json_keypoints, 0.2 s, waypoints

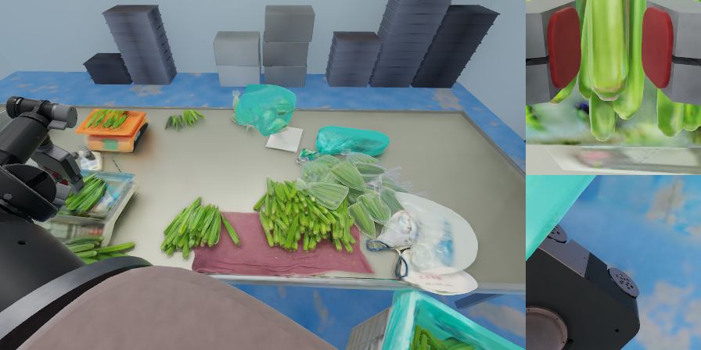R 143 -562 67, 0 0 -100, -79 -61 0, 106. L 168 979 166, -6 37 -93, 13 -92 -37, 36. Base. Head 30 48. Camera 66 41 862, 57 34 -74, 51 -86 -1
{"right": {"points": [143.0, -562.7, 186.6, 193.4, -524.0, 66.9, 93.5, -600.8, 66.3]}, "left": {"points": [175.1, 935.5, 277.0, 172.0, 953.6, 155.2, 164.4, 1005.3, 176.0]}, "base": [0.0, 0.0, 0.000], "head": [0.524, 0.839]}

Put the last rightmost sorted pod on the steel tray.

{"right": {"points": [143.2, -562.7, 186.6, 193.3, -524.1, 66.8, 93.6, -600.7, 66.4]}, "left": {"points": [176.5, 925.8, 297.8, 173.4, 945.6, 176.4, 166.1, 995.7, 197.0]}, "head": [0.525, 0.839]}
